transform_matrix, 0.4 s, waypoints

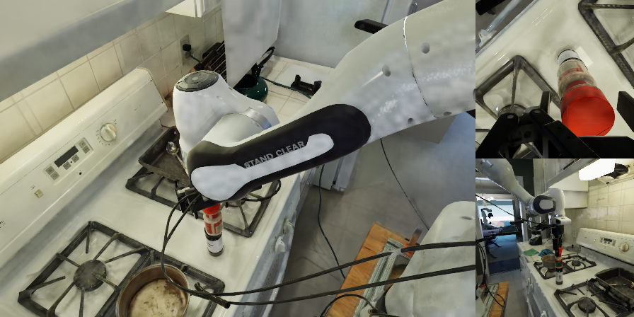R 458 90 187, 0 -1 -100, 47 88 0, 72. Camera 155 390 777, 42 -57 -71, -80 -60 0
matrix: -0.880 0.474 0.004 0.458 0.474 0.880 -0.005 0.090 -0.006 -0.003 -1.000 0.187; gripper: 0.072

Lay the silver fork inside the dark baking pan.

matrix: -0.888 0.459 0.002 0.459 0.459 0.888 -0.002 0.087 -0.002 -0.001 -1.000 0.238
